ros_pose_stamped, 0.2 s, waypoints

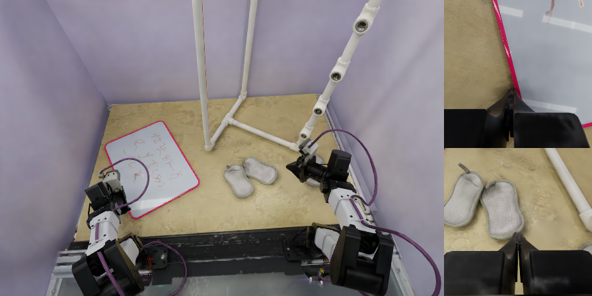R 278 -258 121, 70 62 -36, 66 -75 -1, 0. L 202 391 18, 62 14 -77, 23 -97 1, 0. Camera -158 10 915, 56 -2 -83, -5 -100 -2
right_pose: {position: {x: 0.2776, y: -0.2577, z: 0.1214}, orientation: {x: -0.772, y: -0.286, z: -0.529, w: 0.205}}
right_gripper: {position: 0.0000}
left_pose: {position: {x: 0.2018, y: 0.3912, z: 0.0181}, orientation: {x: -0.934, y: -0.113, z: -0.336, w: 0.033}}
left_gripper: {position: 0.0000}

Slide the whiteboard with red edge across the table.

right_pose: {position: {x: 0.2767, y: -0.2569, z: 0.1193}, orientation: {x: -0.773, y: -0.285, z: -0.528, w: 0.206}}
left_pose: {position: {x: 0.1902, y: 0.3533, z: 0.0050}, orientation: {x: -0.936, y: -0.188, z: -0.297, w: 0.029}}
